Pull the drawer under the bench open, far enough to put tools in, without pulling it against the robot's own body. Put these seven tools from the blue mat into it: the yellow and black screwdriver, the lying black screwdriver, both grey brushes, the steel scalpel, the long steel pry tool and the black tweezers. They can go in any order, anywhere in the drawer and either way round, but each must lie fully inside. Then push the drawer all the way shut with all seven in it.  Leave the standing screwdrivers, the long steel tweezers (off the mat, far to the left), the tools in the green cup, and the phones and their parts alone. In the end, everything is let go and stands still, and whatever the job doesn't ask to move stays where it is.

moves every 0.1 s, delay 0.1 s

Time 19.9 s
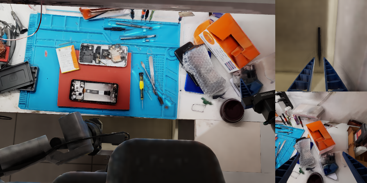C580 R588728300483560578598500521101e584712188 L467805261515599502497503400021e405707234

L498454506497495488500e475478487
L498443507498498486500e472473486
L499438506500501486500e473470486
L500441504502502489500e477471487
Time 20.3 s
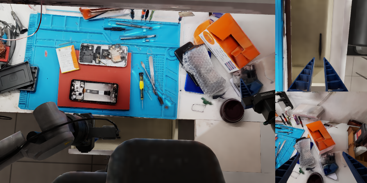C580 R588728300483560578598500521101e584712188 L467785263532595498501497400021e396698230

L501452500502504491500e483476490
L501470499501503495500e490484494
L499489500e496494498
L500497500
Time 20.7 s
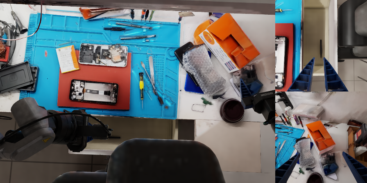C580 R588728300483560578598500521101e584712188 L468769263542591498497499400021e389690227

hold
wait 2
L499501506501500500500e501501501
L499504522504500500500e504506506
L498507544508498501500e509512513
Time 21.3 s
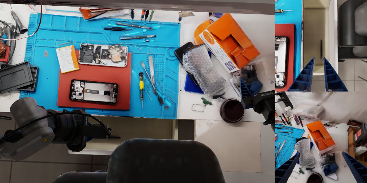C580 R588728300483560578598500521101e584712188 L467768265542591498496500400021e390690228

L499507563511497501500e514517520
L501505577513497502500e519519527
L503502586514497502500e524520533
L506498588514497502500e528518536
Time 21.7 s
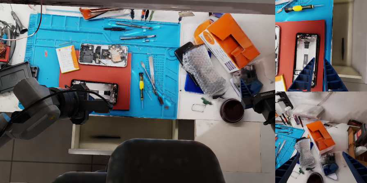C580 R588728300483560578598500521101e584712188 L468771291540591514499516401021e396696236

L508495587514497502500e531515539
L513491582512499502500e534511540
L516489574510499502500e536508539
L519487564509500502500e536504536
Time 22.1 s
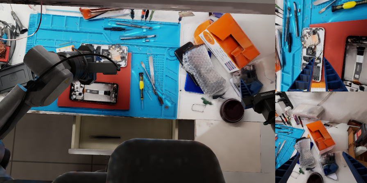C580 R588728300483560578598500521101e584712188 L472769325537588532501534406021e409702251

L520488552507500501500e533500531
L519489541505500501500e529498526
L516492529503501501500e523497520
L511495516e514497512
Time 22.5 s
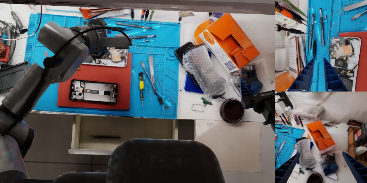C580 R588728300483560578598500521101e584712188 L480765345535585539500542409021e422703262

L504498506e506499505
L501500502
hold
hold
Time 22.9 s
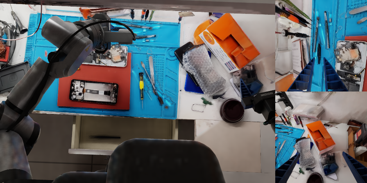C580 R588728300483560578598500521101e584712188 L482764347535585540499542409021e425702264

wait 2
L499505503
L499510506
L499513507500500501500
L500513507
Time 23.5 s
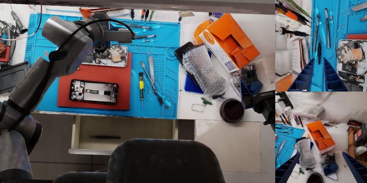C580 R588728300483560578598500521101e584712188 L482766349535585540499543410021e426702265

L500513507
L499513506
L500509504
L501509504
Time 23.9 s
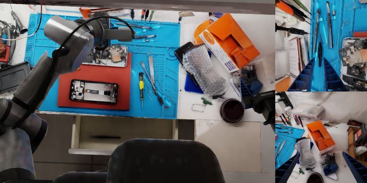C580 R588728300483560578598500521101e584712188 L481772352534585540499543410021e430702266

L502511505
L501513505
L501512505
L501510504
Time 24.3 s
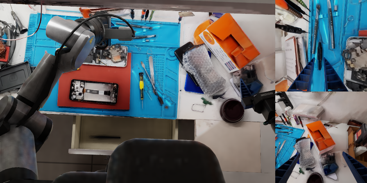C580 R588728300483560578598500521101e584712188 L481776354534585540499543410021e433702268

L501507503
L501505502
L501503501500500500479
L501501500500500500479
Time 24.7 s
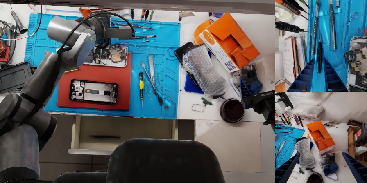C580 R588728300483560578598500521101e584712188 L481779355534585540499543410017e435701269

L501500499500500500488
L501500499500501500488
L501500500500501500488
L500495499
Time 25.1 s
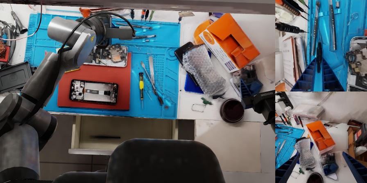C580 R588728300483560578598500521101e584712188 L481779355534585540499543410012e435701269

L500489500
L500485501
L499487500
L499488498
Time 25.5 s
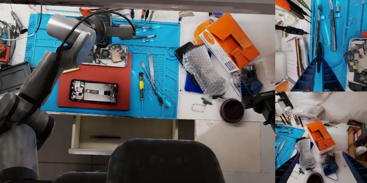C580 R588728300483560578598500521101e584712188 L482775355534585539499542409012e434701269

L499488494
L499487493
L499487493
L498490495
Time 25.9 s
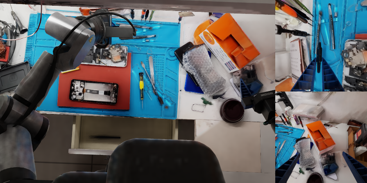C580 R588728300483560578598500521101e584712188 L482769353534585539498542409012e430701268

L498496497
L498499499
hold
hold
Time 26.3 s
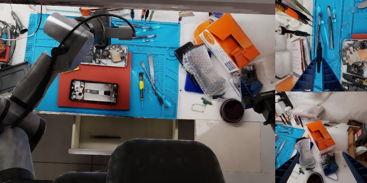C580 R588728300483560578598500521101e584712188 L482768352534585539498543410012e428701267

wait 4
L500499500e498500499
L501495498502500500490e493498498
L503491493503501500490e485495497
L505490485502503500490e480492496
L507492476501503500490e475490495
L509496464499504499490e472487492
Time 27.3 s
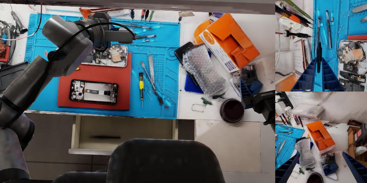C580 R588728300483560578598500521101e584712188 L483764348535584542498545411012e421698266

L510502448496505499490e469485490
L507508433493505499490e467482488
L505512419489505498490e468480486
L500515409485503498490e470479485
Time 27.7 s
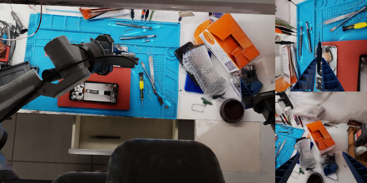C580 R588728300483560578598500521101e584712188 L485764325540586533494538408012e409692262

L497513405483502498490e473478485
L493510405482500498490e476478485
L491505411482499498490e479480486
L492501423483499499490e484483488
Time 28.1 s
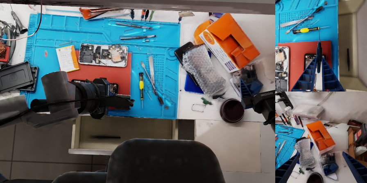C580 R588728300483560578598500521101e584712188 L482768287542590511495515401012e398683257

L494498442487498500490e489488491
L496497466493499500490e493492494
L498499486e497496497
L500500497
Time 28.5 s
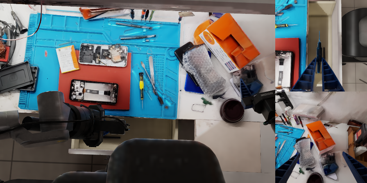C580 R588728300483560578598500521101e584712188 L479768267542591498496500400012e393678253

hold
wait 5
L499511499499499502490e504506503
L496537495497497508490e516520511
L491566489496496516490e531534519
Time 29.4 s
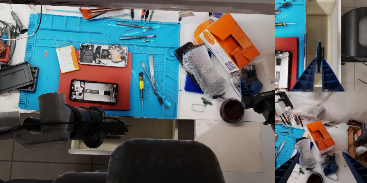C580 R588728300483560578598500521101e584712188 L479772266539592498498498400012e396681254

L486581484498499521490e544541523
L484577486502503522490e550538522
L484560494506505520490e547530517
L490536501507505513490e532518510
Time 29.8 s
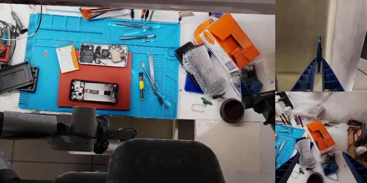C580 R588728300483560578598500521101e584712188 L473802261512599500500500400012e411695262

L496514502503503505490e513507504
L497503501
L498500501
hold
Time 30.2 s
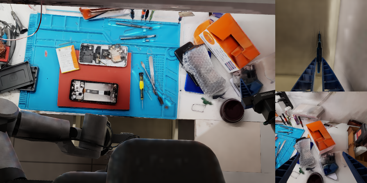C580 R588728300483560578598500521101e584712188 L472808261505600504496504400012e418699263

hold
hold
L499499501500499500514
L499498501500499500509
L500499501501500500506
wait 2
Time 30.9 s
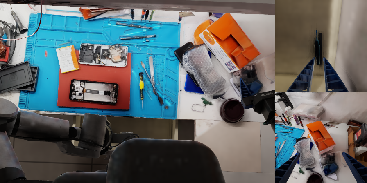C580 R588728300483560578598500521101e584712188 L471808262505600505497505400021e418698263

L501500498
hold
hold
hold
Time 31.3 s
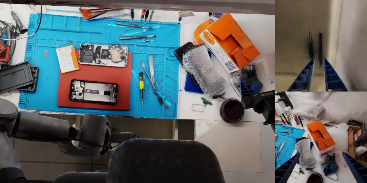C580 R588728300483560578598500521101e584712188 L471808262505600505497505400021e417698263

hold
L503493499498499498500e495497500
L510475500495497491500e480487496
L517450506494496483500e464475491
L521429512496497479500e456465486
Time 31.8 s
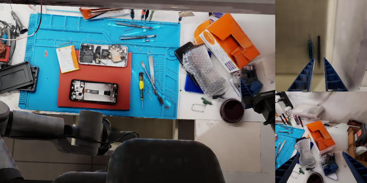C580 R588728300483560578598500521101e584712188 L474800261513599499499499400021e412694262

L521420516500500478500e458461483
L516426515503502481500e466464483
L508450510504502489500e479475488
L503480505502501496500e492490495
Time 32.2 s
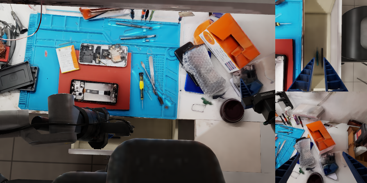C580 R588728300483560578598500521101e584712188 L482771265540592497497498400021e397681257

L501496501
hold
hold
hold
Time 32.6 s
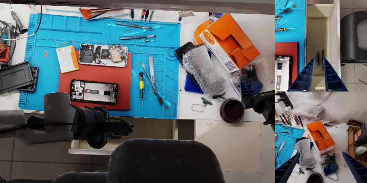C580 R588728300483560578598500521101e584712188 L483768266542591497496499400021e395679256

L500501505e501501500
L502503515503500500500e503503503
L504504530506500501500e507507506
L506505545508500501500e511510510
L508504557509500500500e515511513
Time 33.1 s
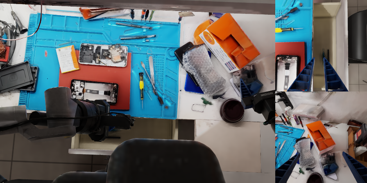C580 R588728300483560578598500521101e584712188 L483769274541591502496504400021e397681258

L510503565509499500500e519513515
L512500572510498500500e523514517
L512497574510498500500e526514518
L512494573509497500500e528514517
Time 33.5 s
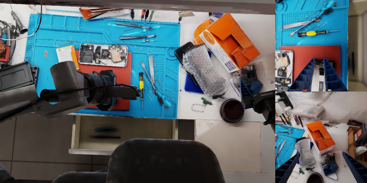C580 R588728300483560578598500521101e584712188 L488771301541590515497518402021e406686263

L512493571507496499500e531513517
L513492565505496498500e533512517
L512493557504496498500e534510515
L513495548502496497500e534509514
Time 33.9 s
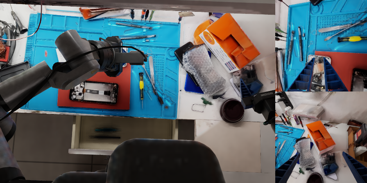C580 R588728300483560578598500521101e584712188 L493768329541587526501528404021e418692269

L512498538500497497500e534507512
L513501529498497497500e533505510
L514504520497497496500e531504509
L515505512496498496500e528503507
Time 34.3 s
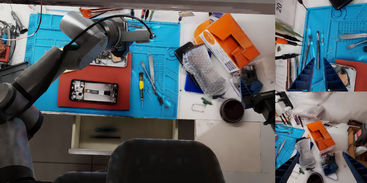C580 R588728300483560578598500521101e584712188 L499769344544586527506527404021e432695273

L513506506496499497500e524502505
L513505503496499497500e520501504
L510504500497500497500e515500503
L507502500e509500502
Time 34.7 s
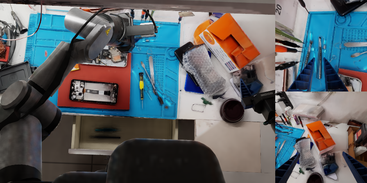C580 R588728300483560578598500521101e584712188 L503771346547585523509521403021e440696275

L503501500e504500501
L502499500
hold
hold
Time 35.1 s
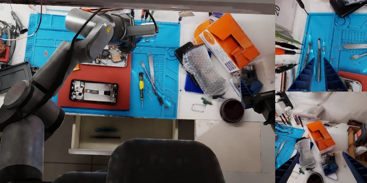C580 R588728300483560578598500521101e584712188 L504772346548585522509520402021e442696275

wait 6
L500506501
L500512503
L499515503
L499512503500498500500
L499510503
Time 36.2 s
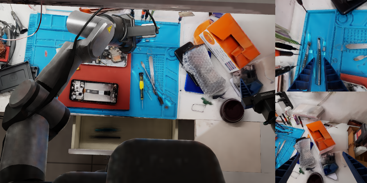C580 R588728300483560578598500521101e584712188 L504776347548585522509521403021e446696275

L499510502
L499507501
L500505501
L500503501500500500479
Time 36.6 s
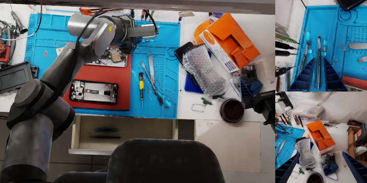C580 R588728300483560578598500521101e584712188 L504779347548585523509521403021e448695276

L499502500499500500479
L499501500500500500492
L499500500500500500494
L499501499500500500494
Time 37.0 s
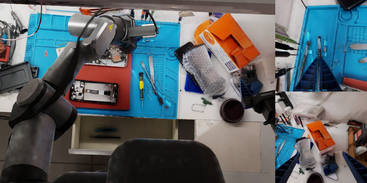C580 R588728300483560578598500521101e584712188 L505779348548585523509521403007e450695276

L498501500500500501494
L498495500
L499489500
L500486500
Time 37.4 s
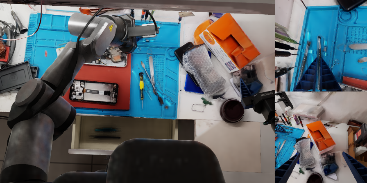C580 R588728300483560578598500521101e584712188 L505778348548585523509521403007e448695276

L499489499
L499489496
L499489493e482498499
L500489492e482497499
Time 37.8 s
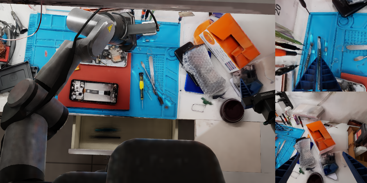C580 R588728300483560578598500521101e584712188 L505772347548585523510520403007e444695276

L499489492
L500490494
L499497496
hold
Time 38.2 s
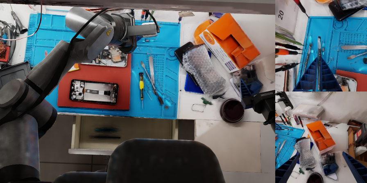C580 R588728300483560578598500521101e584712188 L505768344548585523509521403007e438694275

hold
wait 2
L499500499e499500500
L498500496e495500498
L497500491500500502494e490501497
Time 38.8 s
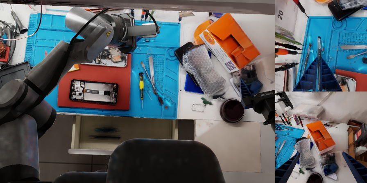C580 R588728300483560578598500521101e584712188 L504768344547585523509521403007e437694275

L496501485501501503494e486501495
L496501479501503503494e482501493
L495503471500503503494e479501491
L495504463499503504494e476500490
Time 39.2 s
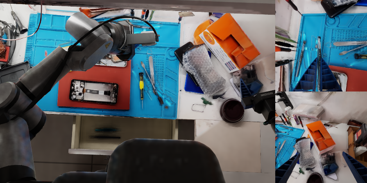C580 R588728300483560578598500521101e584712188 L502768337545587523507522403007e431695273

L495506454499503504494e475499488
L496506447498504503494e473499486
L495507439496504502494e473498485
L494506433495504501494e473496484
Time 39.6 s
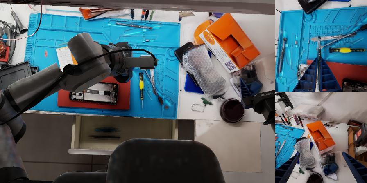C580 R588728300483560578598500521101e584712188 L500770318541589519502520402007e420694268

L494504429494504501494e474495484
L494501428493503500494e477494484
L494498429493503500494e478494485
L494496433492502499494e481494486
